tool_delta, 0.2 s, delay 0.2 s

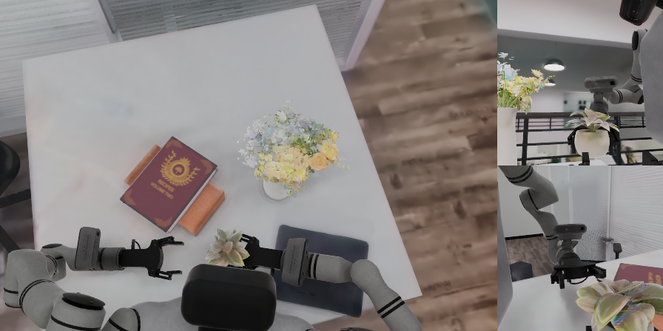R -24 1065 169, -92 34 20, 21 0 98, 62. L -156 1060 155, 99 -17 -1, -1 0 -100, 64. Camera 1234, 2 94 35, 100 -2 0

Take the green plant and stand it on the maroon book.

R530481509522500491459 L500500500500500500499
